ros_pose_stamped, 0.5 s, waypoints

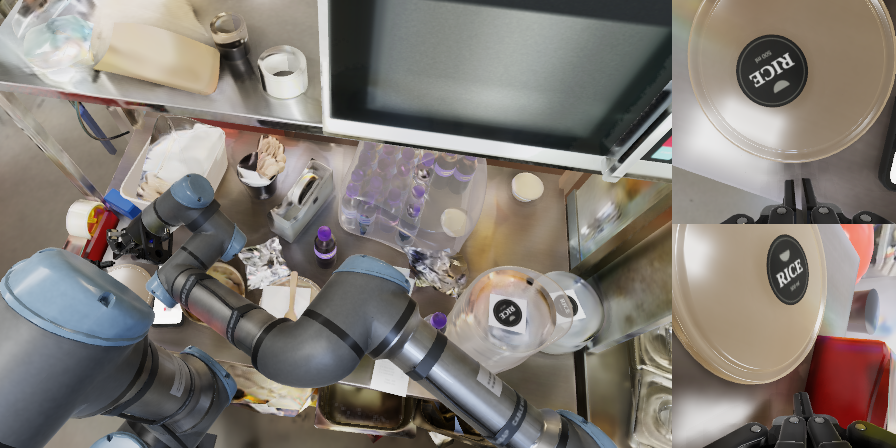R 415 575 32, -31 71 -64, -24 59 77, 0. L 248 512 31, 1 -3 -100, 37 -93 3, 8. Camera 77 -6 1040, 45 8 -89, 17 -99 0
right_pose: {position: {x: 0.4150, y: 0.5754, z: 0.0317}, orientation: {x: 0.176, y: -0.888, z: -0.416, w: 0.092}}
right_gripper: {position: 0.0001}
left_pose: {position: {x: 0.2481, y: 0.5117, z: 0.0311}, orientation: {x: 0.982, y: 0.189, z: 0.002, w: 0.015}}
left_gripper: {position: 0.0081}

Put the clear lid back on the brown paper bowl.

right_pose: {position: {x: 0.4161, y: 0.5746, z: 0.0261}, orientation: {x: 0.175, y: -0.888, z: -0.415, w: 0.091}}
right_gripper: {position: 0.0000}
left_pose: {position: {x: 0.2476, y: 0.5115, z: 0.0267}, orientation: {x: 0.982, y: 0.190, z: 0.001, w: 0.015}}
left_gripper: {position: 0.0075}
